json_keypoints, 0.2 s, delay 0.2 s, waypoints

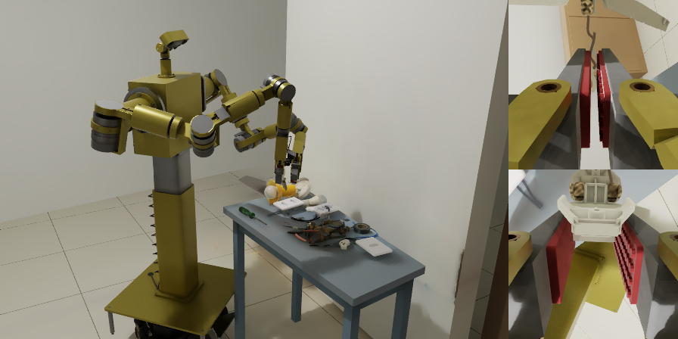R 518 -115 247, -13 23 -96, 21 -94 -26, 23. L 567 -83 236, 18 -95 -26, -10 25 -96, 3. Camera 995 -1674 873, -32 88 -34, 94 35 0
{"right": {"points": [533.3, -143.3, 363.0, 512.9, -95.3, 252.8, 522.1, -135.5, 241.8]}, "left": {"points": [545.1, 30.6, 268.0, 565.5, -80.2, 224.9, 567.9, -86.0, 247.4]}}

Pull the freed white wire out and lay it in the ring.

{"right": {"points": [532.8, -144.2, 362.8, 515.3, -106.1, 249.9, 519.6, -124.9, 244.7]}, "left": {"points": [551.4, 34.5, 274.8, 572.3, -77.1, 234.7, 574.4, -82.0, 254.5]}}
